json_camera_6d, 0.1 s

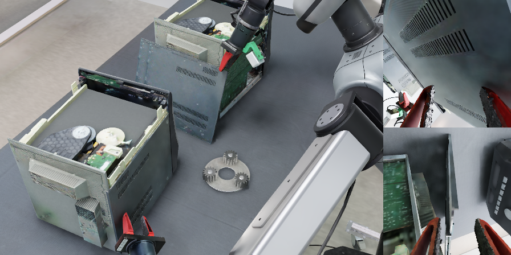R 99 -183 1324, -40 75 52, -53 28 -80, 31. L -135 219 1085, -28 -63 72, -83 -21 -51, 40. Camera 1015, 0 -73 -68
{"right": {"position": [0.099, -0.183, 1.324], "rotation": [0.751, 0.597, -0.284, -0.525, 0.278, -0.804], "gripper": 0.031}, "left": {"position": [-0.135, 0.219, 1.085], "rotation": [-0.477, 0.743, 0.470, -0.834, -0.214, -0.509], "gripper": 0.040}}

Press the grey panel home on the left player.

{"right": {"position": [0.096, -0.171, 1.331], "rotation": [0.754, 0.592, -0.285, -0.524, 0.280, -0.805], "gripper": 0.032}, "left": {"position": [-0.130, 0.216, 1.077], "rotation": [-0.480, 0.735, 0.479, -0.830, -0.205, -0.518], "gripper": 0.042}}
